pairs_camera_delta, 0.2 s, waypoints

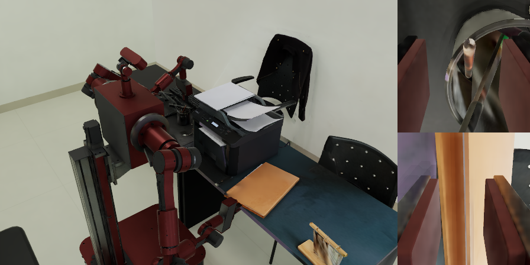R 198 374 1774, 62 -18 76, 19 -91 -38, 16. L -90 -225 2408, 7 80 59, 47 50 -73, 27. Camera 1334, 0 -83 -56

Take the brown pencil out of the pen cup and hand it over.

R: position x=-1 y=+0 z=+0 rotation rx=+0.2 ry=-0.3 rz=+0.7 grip=-2 | L: position x=+0 y=+8 z=+3 rotation rx=-0.1 ry=-0.1 rz=-0.2 grip=-1
